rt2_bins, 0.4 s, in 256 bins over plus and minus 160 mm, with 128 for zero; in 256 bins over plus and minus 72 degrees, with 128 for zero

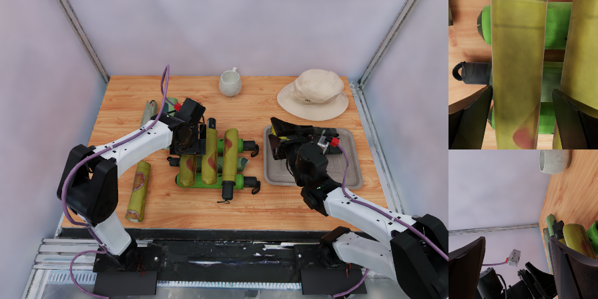R 340 -153 209, 98 13 -13, -13 -3 -99, 70. L 336 123 86, 42 -2 -91, -2 -100 1, 67. Camera -110 -2 859, 51 1 -86, -1 -100 -2

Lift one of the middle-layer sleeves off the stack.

0 128 128 128 129 128 128 51 126 130 124 130 129 130 58
